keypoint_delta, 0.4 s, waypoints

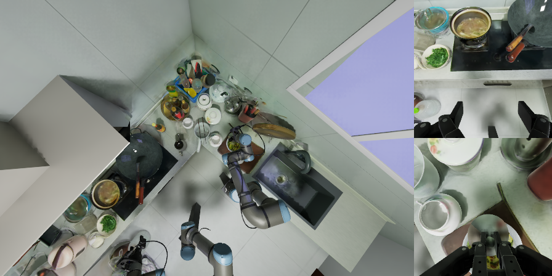R 233 1278 140, -8 98 19, 92 0 38, 16. L -470 1039 -590, -37 88 31, 67 2 74, 87. Camera 1453, 0 100 10, 100 0 0

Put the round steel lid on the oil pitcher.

R287474516506500497472500493 L500500500503500503497500497
